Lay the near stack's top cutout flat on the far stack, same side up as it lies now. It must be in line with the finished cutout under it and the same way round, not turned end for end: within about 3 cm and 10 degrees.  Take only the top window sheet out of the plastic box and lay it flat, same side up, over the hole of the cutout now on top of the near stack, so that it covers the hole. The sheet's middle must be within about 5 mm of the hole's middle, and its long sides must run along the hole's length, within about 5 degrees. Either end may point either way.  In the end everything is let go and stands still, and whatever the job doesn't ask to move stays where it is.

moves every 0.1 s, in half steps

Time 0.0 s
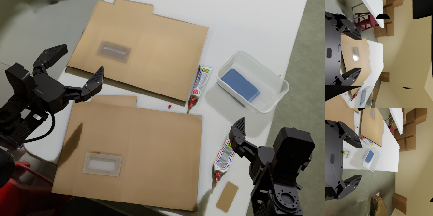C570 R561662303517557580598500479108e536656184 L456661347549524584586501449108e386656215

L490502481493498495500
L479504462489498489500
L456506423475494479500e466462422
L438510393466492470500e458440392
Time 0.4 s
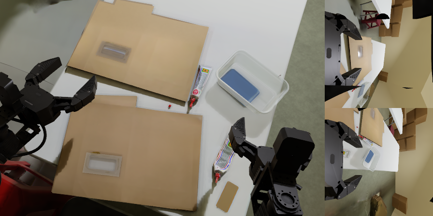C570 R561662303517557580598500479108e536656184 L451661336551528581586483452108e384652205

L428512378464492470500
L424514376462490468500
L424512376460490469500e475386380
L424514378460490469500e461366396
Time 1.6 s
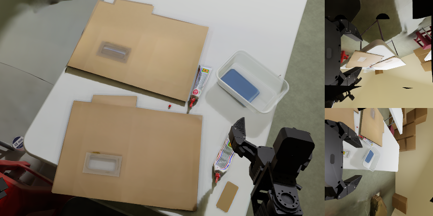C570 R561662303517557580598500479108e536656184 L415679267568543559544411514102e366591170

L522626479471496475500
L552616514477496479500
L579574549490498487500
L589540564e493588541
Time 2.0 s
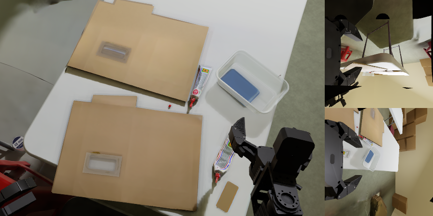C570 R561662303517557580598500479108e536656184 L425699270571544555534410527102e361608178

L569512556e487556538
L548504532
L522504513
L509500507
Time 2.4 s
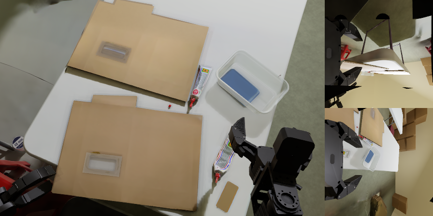C570 R561662303517557580598500479108e536656184 L433700276572542555533409526102e360616183

hold
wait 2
L505500505
L509502509
L507500507
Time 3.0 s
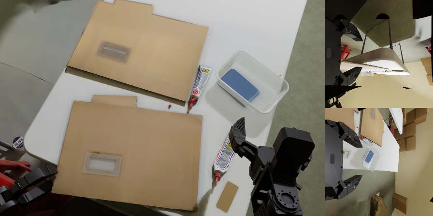C570 R561662303517557580598500479108e536656184 L434700277572543555534410526102e360617183

L509498507e488502514
L509500509e486502516
L511498505
L511498507
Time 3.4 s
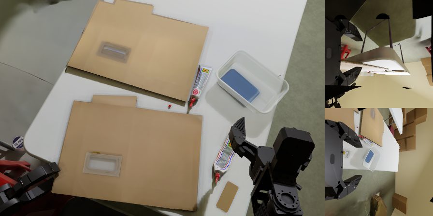C570 R561662303517557580598500479108e536656184 L435701278571543555534410526102e359618185

L511498509
L509496509
L509498509
L511498511e493506511
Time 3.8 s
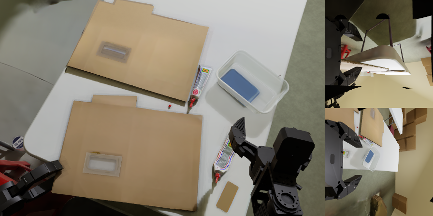C570 R561662303517557580598500479108e536656184 L437701280571543555534410526102e359619186

L509498507e491504511
L511498505
L513498508
L511496509
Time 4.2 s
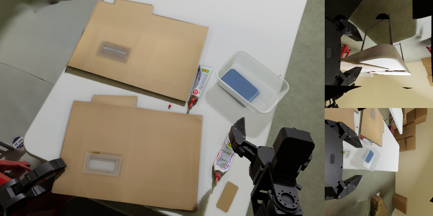C570 R561662303517557580598500479108e536656184 L439701281571543555534410526102e358620187

L505500505
L502504502
L500508500
L500508500
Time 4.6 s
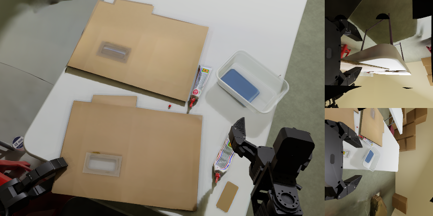C570 R561662303517557580598500479108e536656184 L439702281572543555534410526102e359621188

L500508500
L500506500
L500508500
L500508500
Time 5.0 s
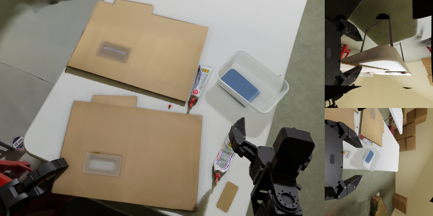C570 R561662303517557580598500479108e536656184 L439703281572542555533409526102e359622188

L500508500
L498510500
L500500500
L500500500500500500500
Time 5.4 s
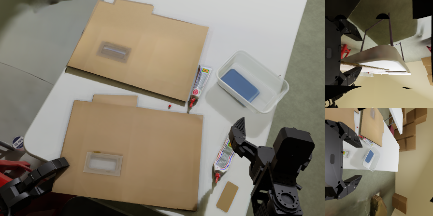C570 R561662303517557580598500479108e536656184 L440703282572542555533409526103e359623188

hold
hold
hold
L498502498
L498502498
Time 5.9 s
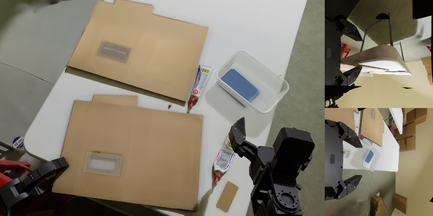C570 R561662303517557580598500479108e536656184 L440703282572541556533409525102e359622188

L483502492
L470502486
L459504481
L459502479
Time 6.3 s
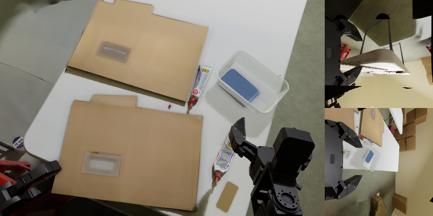C570 R561662303517557580598500479108e536656184 L434703279572541556532409525102e358620188

L474502485
L489502493
L498492498
L498482498
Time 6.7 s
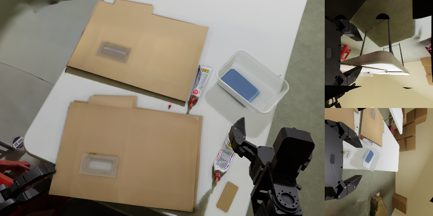C570 R561662303517557580598500479108e536656184 L432702278572542556533409526102e357617187

L500484498
L500492500
hold
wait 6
L515500508
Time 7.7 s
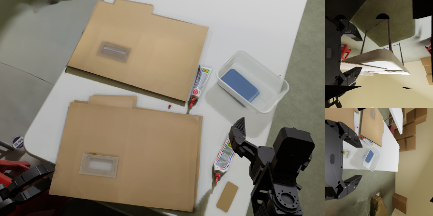C570 R561662303517557580598500479108e536656184 L432701278572542555533409526102e356616187

L528500517
L535498522
L533502522
L520506514
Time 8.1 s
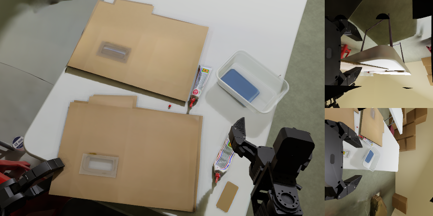C570 R561662303517557580598500479108e536656184 L438701281572542555533409526102e358620188

L507508507
L498512502
L500510502
L500506502
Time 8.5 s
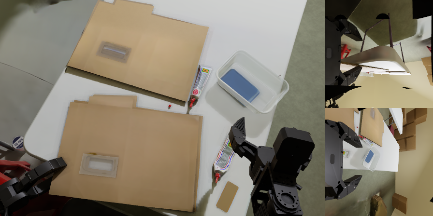C570 R561662303517557580598500479108e536656184 L438703282572542555533409526102e358622189

hold
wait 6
L498504498
L498504498
L491504495
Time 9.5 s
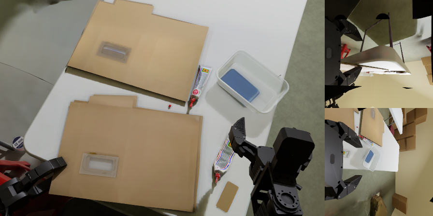C570 R561662303517557580598500479108e536656184 L438703282572541556532409525102e359622189

L485504492
L483504490
L483504490
L485502490
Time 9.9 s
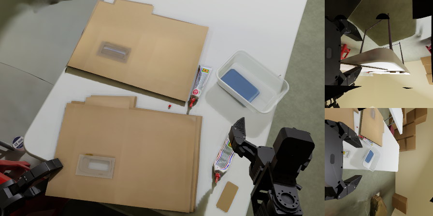C570 R561662303517557580598500479108e536656184 L436703281572541556532409525102e358621188

L485504490
L485504490
L487504492
L493504493
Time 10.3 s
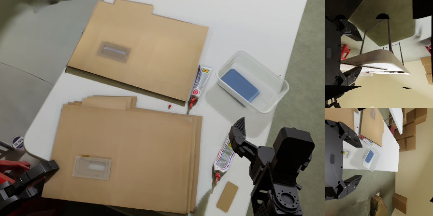C570 R561662303517557580598500479108e536656184 L434703280572541556532409525102e357619188

L497504494
L498504496
L498504496
L500500500
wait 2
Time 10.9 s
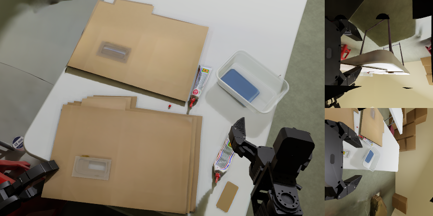C570 R561662303517557580598500479108e536656184 L434703280572541556533409525103e357619188

hold
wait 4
L500492500
L500486500
L497474488507498493492
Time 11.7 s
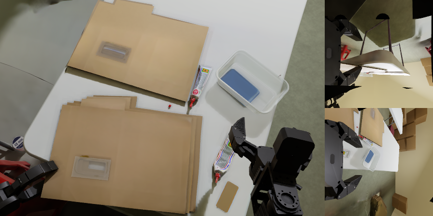C570 R561662303517557580598500479108e536656184 L433702279572541556532409525102e357618187

L495462476512494486492
L486464455516490482474
L483464444519490477477
L478472436519488477460
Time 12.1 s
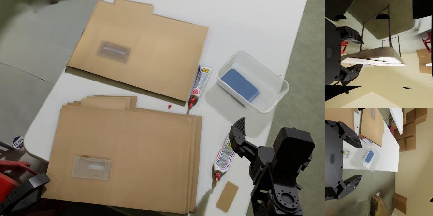C570 R561662303517557580598500479108e536656184 L430694270573523565518403514077e360614181

L478474436519488477470
L483478444517488478460e507498493
L486482455516490480472e499506504
L497488474510496485472
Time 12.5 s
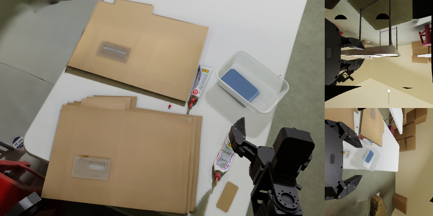C570 R561662303517557580598500479108e536656184 L426690260570505571503400503036e363613179

L501492496509496491483
L503492508505496495484
L507492507502498498490e486504516
L505492505502500498477e482502516
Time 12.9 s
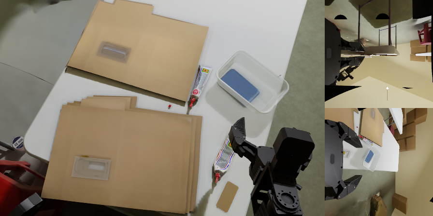C570 R561662303517557580598500479108e536656184 L426690260569502573501400501016e363615180

L506490501504502498481
L504492503502500498488
L502496504
L502496504
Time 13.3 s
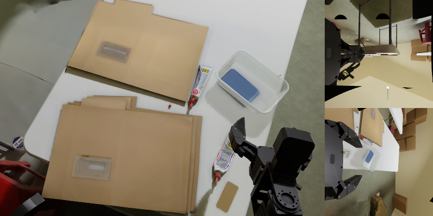C570 R561662303517557580598500479108e536656184 L427689260569501572501400500001e362615180

hold
L502498504
L504498503
L511498505
L515498506
